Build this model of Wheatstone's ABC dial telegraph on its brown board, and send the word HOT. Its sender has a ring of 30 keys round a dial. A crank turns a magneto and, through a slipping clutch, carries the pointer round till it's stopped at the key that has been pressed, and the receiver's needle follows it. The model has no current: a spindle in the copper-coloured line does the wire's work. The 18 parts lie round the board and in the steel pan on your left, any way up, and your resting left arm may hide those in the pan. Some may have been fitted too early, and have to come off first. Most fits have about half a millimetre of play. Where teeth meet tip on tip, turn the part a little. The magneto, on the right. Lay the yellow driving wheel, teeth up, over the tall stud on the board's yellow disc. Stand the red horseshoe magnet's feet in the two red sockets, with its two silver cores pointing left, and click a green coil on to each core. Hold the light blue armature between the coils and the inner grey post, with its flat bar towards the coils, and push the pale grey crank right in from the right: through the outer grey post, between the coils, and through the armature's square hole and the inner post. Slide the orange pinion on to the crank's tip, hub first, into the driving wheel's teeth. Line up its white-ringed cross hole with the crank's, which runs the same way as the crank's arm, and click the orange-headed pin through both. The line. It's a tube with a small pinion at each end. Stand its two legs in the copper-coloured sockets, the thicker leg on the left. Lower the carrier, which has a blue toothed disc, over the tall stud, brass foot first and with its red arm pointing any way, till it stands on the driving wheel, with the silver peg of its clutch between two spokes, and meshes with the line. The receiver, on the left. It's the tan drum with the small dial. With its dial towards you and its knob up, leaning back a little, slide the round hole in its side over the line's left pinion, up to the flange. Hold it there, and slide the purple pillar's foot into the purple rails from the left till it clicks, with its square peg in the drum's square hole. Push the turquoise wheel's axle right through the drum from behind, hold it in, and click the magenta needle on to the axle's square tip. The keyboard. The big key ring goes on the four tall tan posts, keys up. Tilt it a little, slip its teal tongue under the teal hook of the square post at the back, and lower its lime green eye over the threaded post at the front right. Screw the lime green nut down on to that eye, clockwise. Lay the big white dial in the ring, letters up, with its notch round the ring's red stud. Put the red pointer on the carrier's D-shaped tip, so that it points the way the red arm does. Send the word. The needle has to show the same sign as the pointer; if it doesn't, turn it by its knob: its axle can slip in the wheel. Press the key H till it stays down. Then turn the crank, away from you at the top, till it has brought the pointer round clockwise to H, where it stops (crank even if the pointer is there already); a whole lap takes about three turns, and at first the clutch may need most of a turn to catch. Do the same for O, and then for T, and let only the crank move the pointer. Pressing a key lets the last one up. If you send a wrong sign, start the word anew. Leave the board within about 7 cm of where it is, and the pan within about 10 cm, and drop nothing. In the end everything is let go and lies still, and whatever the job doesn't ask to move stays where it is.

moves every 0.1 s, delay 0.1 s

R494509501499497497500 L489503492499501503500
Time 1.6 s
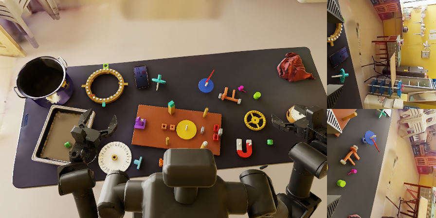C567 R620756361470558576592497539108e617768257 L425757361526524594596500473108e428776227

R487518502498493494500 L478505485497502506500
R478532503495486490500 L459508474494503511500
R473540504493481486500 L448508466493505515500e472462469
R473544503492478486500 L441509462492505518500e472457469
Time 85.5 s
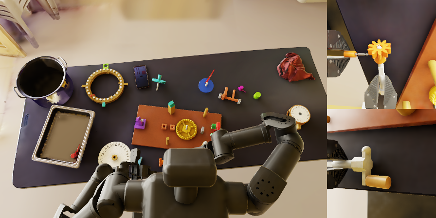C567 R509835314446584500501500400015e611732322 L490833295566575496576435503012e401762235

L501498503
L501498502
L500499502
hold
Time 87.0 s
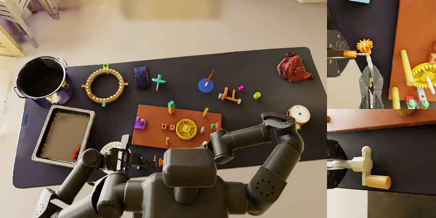C567 R509835314446584500501500400015e611732322 L477815309562579497578438489012e389753249

L453500552513517511490
L455501550514520511490
L461502546514522511490e498486545
L468501541513523511490e496480538
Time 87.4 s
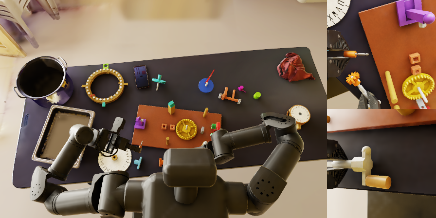C567 R509835314446584500501500400015e611732322 L457816329548588498579456458012e384747269

L471503532512525513490
L476504527511526512490
L479506522509528512490e498477523
L480508518507528513490
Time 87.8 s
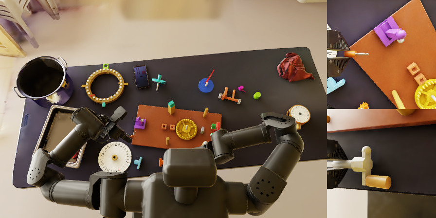C567 R509835314446584500501500400015e611732322 L444818343531595500564479426012e383740281

L484510515506527513490
L486512513505527513490
L488514510503527512490
L489516509501526512490
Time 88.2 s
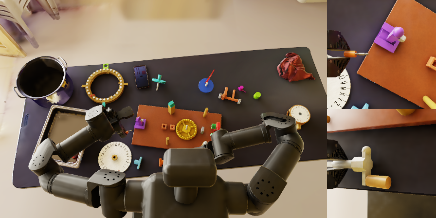C567 R509835314446584500501500400015e611732322 L436821351511599501532497405012e384736288

L492520505500521511490
L495524502500517509490
L497524499499509504490
L499522498
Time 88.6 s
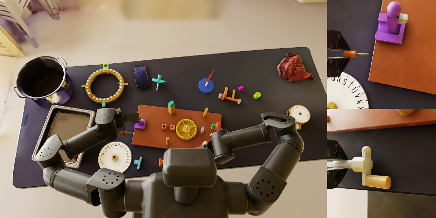C567 R509835314446584500501500400015e611732322 L433829354497600500504501400012e386738293

L499513499
L501506497
L501502499
hold
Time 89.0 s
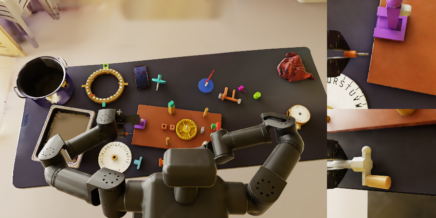C567 R509835314446584500501500400015e611732322 L432834354497600500503500400012e387739293

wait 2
L499502499501501500490
L497502499501502499490
L498501499
hold
L500501501
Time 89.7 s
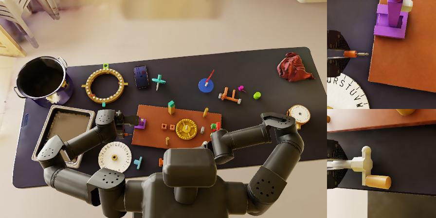C567 R509835314446584500501500400015e611732322 L432834353498600500501500400012e386739293

L500503501
L500505501
L501506500
L501504499
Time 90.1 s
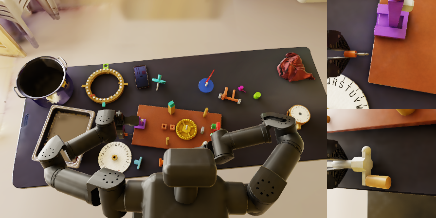C567 R509835314446584500501500400015e611732322 L432836353498600501501501400012e387740293

L500503499
hold
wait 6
L500501500500500500514
L500501500500500500513
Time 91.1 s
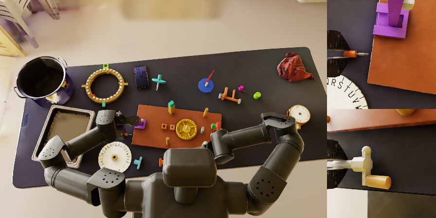C567 R509835314446584500501500400015e611732322 L432836353498600501501501400013e387740293

L500500500500500500511
L500500500500500500505
hold
hold
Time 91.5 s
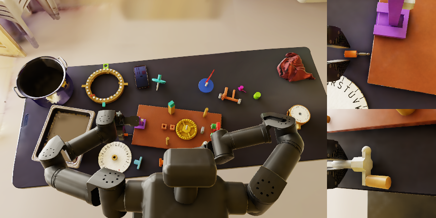C567 R509835314446584500501500400015e611732322 L432837353498600501501501400024e387740293

hold
L500488500
L500477500
L506472497501500499500
L513473492500500497500
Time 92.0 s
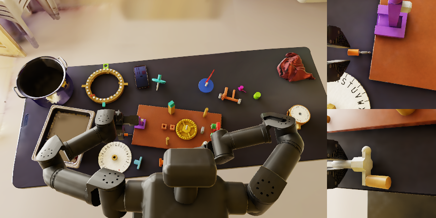C567 R509835314446584500501500400015e611732322 L432831352498600500501500400024e386738292

L534483473498500491540
L551491460497499486540
L554496453495499484539
L549495458496499484521
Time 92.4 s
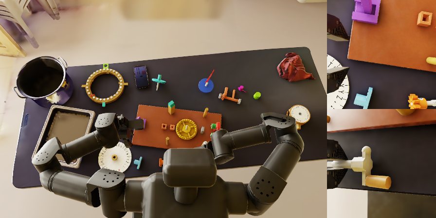C567 R509835314446584500501500400015e611732322 L449826340514599497502496400057e384737289

L546495460496499485510
L547496460495499485500
L544496462496499486500e500511488
L541497464497500488500e501513488
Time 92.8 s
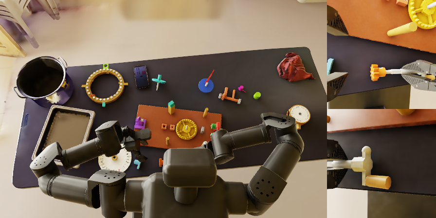C567 R509835314446584500501500400015e611732322 L469824324536593492503490401072e383738284

L531498472497500492500
L520498482498500496500
L509499493
L503499497
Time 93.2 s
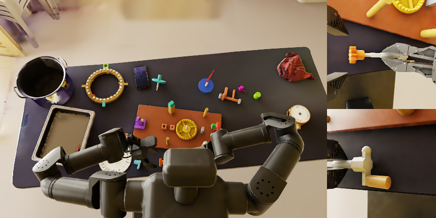C567 R509835314446584500501500400015e611732322 L481823315545588489502487401072e384742282

hold
hold
L504509500
L509519499500500502500
L511523496
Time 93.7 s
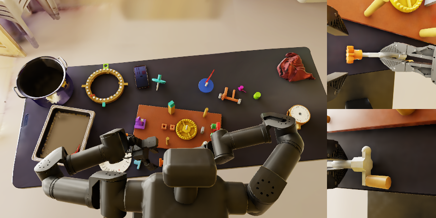C567 R509835314446584500501500400015e611732322 L482825315545589490502487401072e385744282

L511521497
L507518498
L506516497
L503509498500500500479
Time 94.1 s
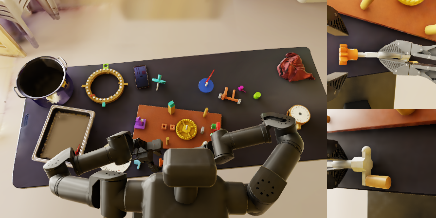C567 R509835314446584500501500400015e611732322 L486833314544589489502487401072e389751284

L501503498500500500479
L500501500500500500484
L500500500500501500494
hold
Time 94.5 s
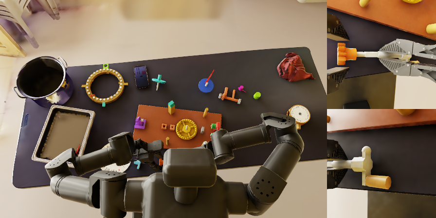C567 R509835314446584500501500400015e611732322 L487835313544589489502487401053e389752284

hold
hold
hold
L500500501500500500460
L500500500500500500460
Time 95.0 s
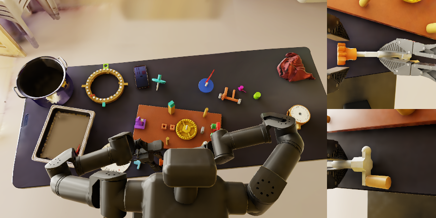C567 R509835314446584500501500400015e611732322 L487835313544589489501487401048e389752284

L500500500500500500460
L500500501500500500460
L500500500500500500460
L500500500500500500460
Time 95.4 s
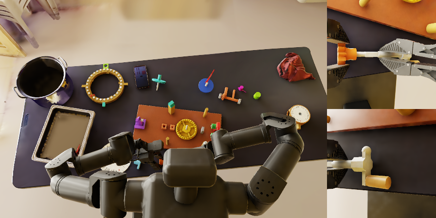C567 R509835314446584500501500400015e611732322 L487835313544589489501487401041e389752284

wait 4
L499500500
L498500500
L496500500
L494500500
L493500500
L493500500
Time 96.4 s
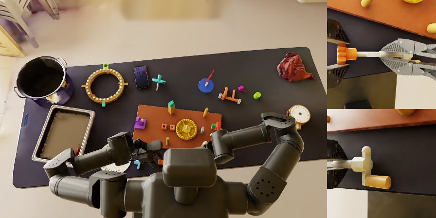C567 R509835314446584500501500400015e611732322 L486835313544589489501487401041e388751283

L495500500
L494500500
L493500500
L493500500
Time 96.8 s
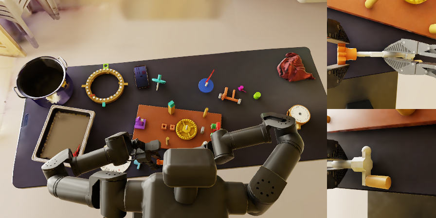C567 R508835314446584500501500400015e611732322 L483834313544589489501487401041e387749282

L494500500
L493500500
L493500500
L493500500
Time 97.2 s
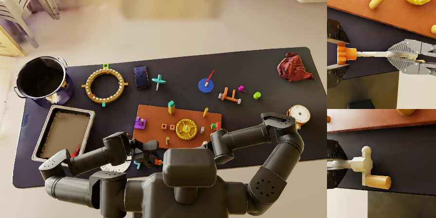C567 R508835314446584500501500400015e611732322 L481834313544589489501487401041e386747281

L493500500
L493500500
L493500499
L493500499
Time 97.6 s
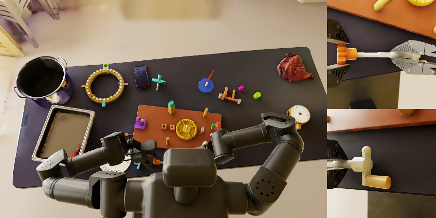C567 R509835314446584500501500400015e611732322 L479834314544589489501487401041e385745280

L494501499
L496501499
L498500499
hold
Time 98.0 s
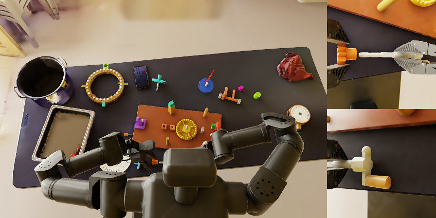C567 R509835314446584500501500400015e611732322 L477834314544589489501487401041e384743280

hold
L496493500502502501490
L493485501505505502490
L493486508513511504490
L494492512519516505490
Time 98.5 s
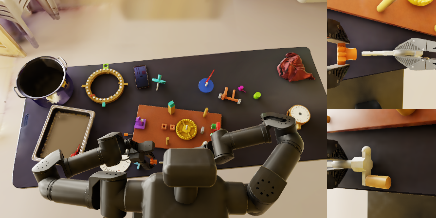C567 R509835314446584500501500400015e611732322 L475831315541591493496494400041e383741279

L496496509518519506490
L495499509517519508490
L496501510517518508490
L497503508516518508490
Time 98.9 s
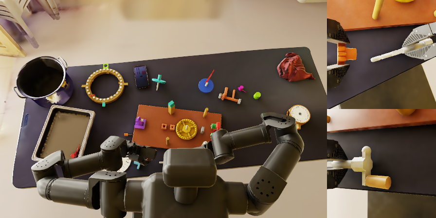C567 R509835314446584500501500400015e611732322 L471830321530595510469520407041e382739279

L499508502510512506490
L501512498504506503490
L500509498501503502490
L499504498
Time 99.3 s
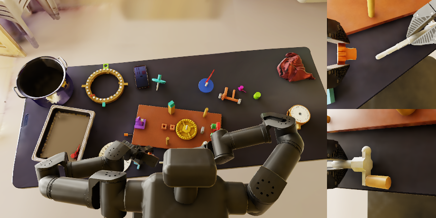C567 R509835314446584500501500400015e611732322 L471832323525595519453529416041e383741279

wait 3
L500501500
L500502500500500499490
L501504499
L499505500
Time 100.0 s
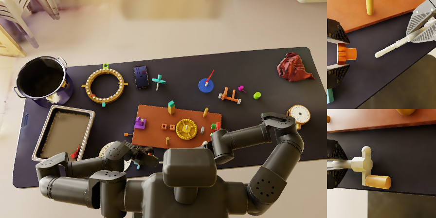C567 R509835314446584500501500400015e611732322 L471833323525595518453529417041e383742280

L500503499
L500502499
hold
hold
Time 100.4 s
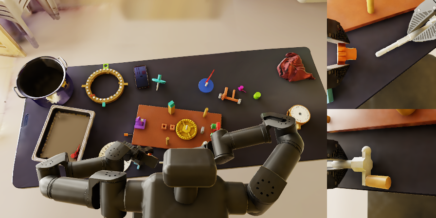C567 R509835314446584500501500400015e611732322 L470834323525595518453528417041e383742279

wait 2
L500501500500500500514
L500500500500500500513
L500500500500500500512
L500500500500500500505
hold
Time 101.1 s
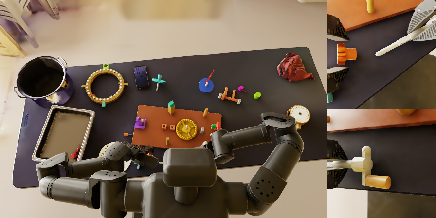C567 R509835314446584500501500400015e611732322 L470835323525595518453528417052e383742279

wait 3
L497489498
L494478496
L496474496499497498500
L501475496497494497500
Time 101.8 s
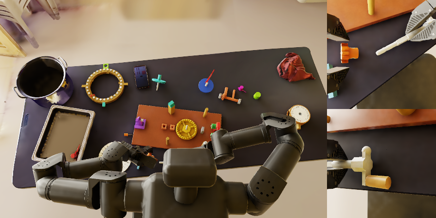C567 R509835314446584500501500400015e611732322 L469830321526595517454528416052e382739278

L512484496491486492490
L523492495485479488490
L526496497485479489492
L527497496486481490500
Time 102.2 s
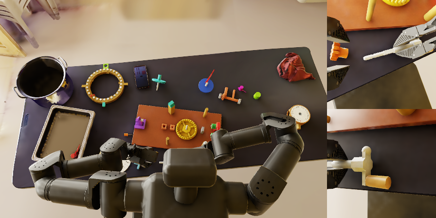C567 R509835314446584500501500400015e611732322 L476824317535593508478517404045e382738279

L532496494488485492500
L537496493490488494500
L532496493494493496500
L522497495498497499500e517526503
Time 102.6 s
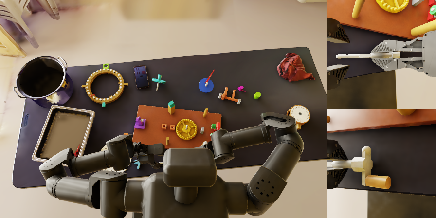C567 R509835314446584500501500400015e611732322 L489823315544590501499502400043e387748283

L510498497e509515500
L504498497
hold
hold
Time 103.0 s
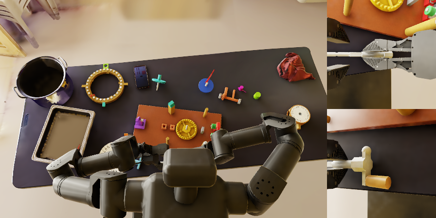C567 R509835314446584500501500400015e611732322 L494822314545589501501501400043e391755284

hold
L505510500
L509520500
L511523498
L510522499
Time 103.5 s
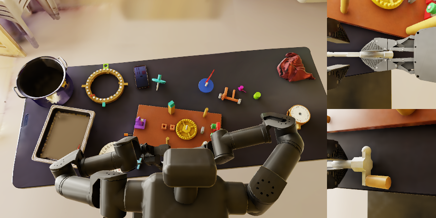C567 R509835314446584500501500400015e611732322 L496827314545589501501501400043e393757284

L509519499
L508516500
L505509500500500501478
L502503500500500500478
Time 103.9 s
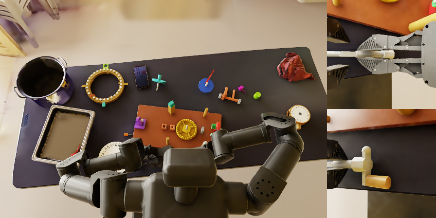C567 R509835314446584500501500400015e611732322 L499834314544590501501501400040e396761285

L500500501500500500484
L499501501500500500494
hold
hold
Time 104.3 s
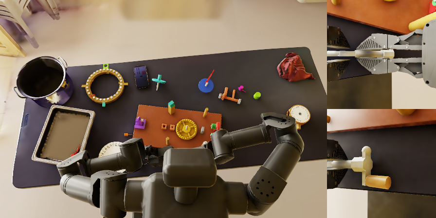C567 R509835314446584500501500400015e611732322 L500835314544590501501501400022e397761285

hold
hold
L500500500500500500478
L500500500500500500478
L500500500500500500486
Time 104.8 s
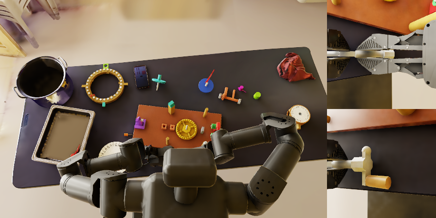C567 R509835314446584500501500400015e611732322 L499835314544590501501501400012e397761285

L500500500500500500490
L500500500500500500490
L500500500500500500490
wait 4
R500500500500500500514
R500500500500500500511
R500500500500500500509
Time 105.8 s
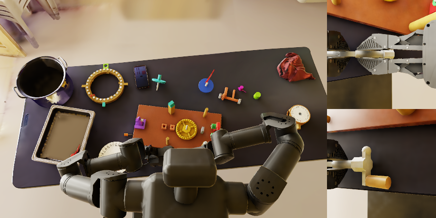C567 R509835314446584500501500400019e611732322 L499835314544590501501501400010e397761285

hold
hold
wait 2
R507491500
R513481500
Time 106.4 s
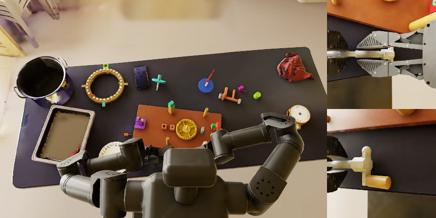C567 R509834314446584499501500400024e612731322 L499835314544590501501501400011e397761285

R517471506498502500500
R517465511497503501500
R515449529492508503519
R516437540485512505519
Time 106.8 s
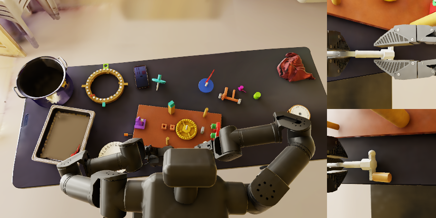C567 R515822315445583495498493400027e619723318 L499835314544590501501501400011e397761285

R514435552485514505515 L500489500
R514440548484515503506 L500478500
R513442545484514503500 L502464505505504499490
R513442544483513503500e498485503 L502457508508508498490
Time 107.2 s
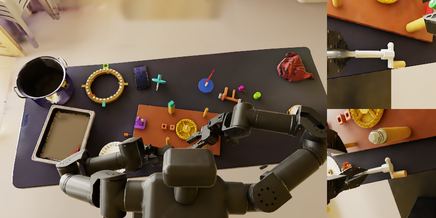C567 R520797329439577483482465408043e625711314 L499829313544590501500501400011e396759286

R513446542485511502500e493488507 L503455518514514497490
R509449538487509502500 L502455526519518496490
R507463528492507501500 L502457529520519497490
R505475520496504500500 L501460531520519498490
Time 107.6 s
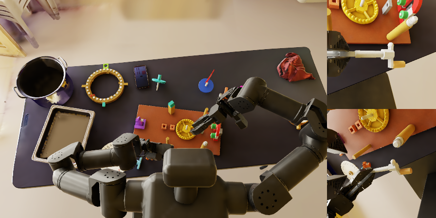C567 R525776343435571475470445422043e623706316 L500811321549587510479522405011e391749291

R502488509 L502462534521519499490
R500496505 L501464537522518500490
L501464538521518500490
L501464539521518500490
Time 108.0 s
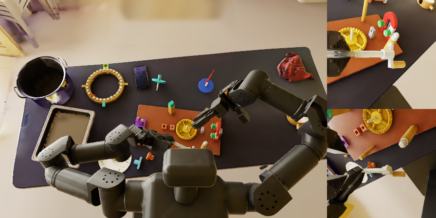C567 R525771347434571474469443424043e621703318 L501795335554581520455549426011e387739294

L501461544523516501490
L500460545523516502490
L501461541520514502490
L501463539518511502490e506498512
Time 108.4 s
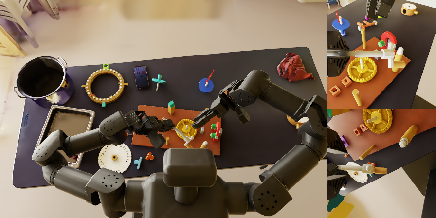C567 R525771347434571474469443424043e621703318 L501779351559575530438566458011e386734297

L502473528512507501490e506501510
L501482519506503500490
L500491509503502500490
L500496504
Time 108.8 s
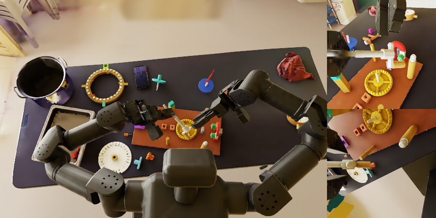C567 R525771347434571474469443424043e621703318 L501770360561571535433570474011e388733301

hold
hold
hold
R493508497
R485516494501501500500
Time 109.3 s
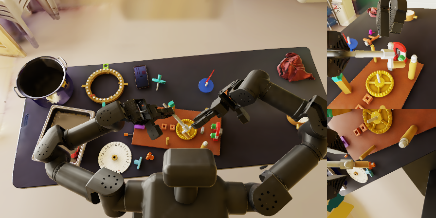C567 R525772347434571475468444424043e621704318 L501769361561571536433570475011e388733301

R481520490
R483519490
R485517492
R487514492
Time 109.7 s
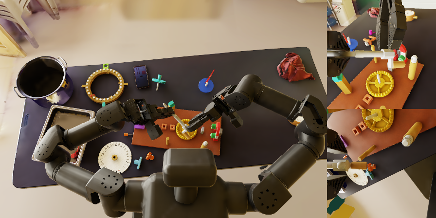C567 R519779345434571476468444423043e619706320 L502769361561571536433570475011e388732301

R492508494499500500492
R497503496499500500492
R499501498500500500493
R499501499
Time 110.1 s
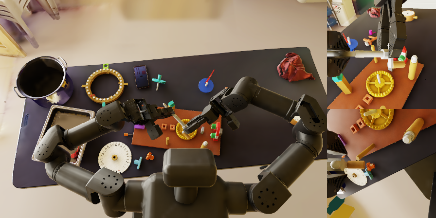C567 R517781344434571476467444424037e618708321 L502769361561571536433570475011e388732301

R499501499
R499501499
hold
R499501499500500500465
R499500499500500500465
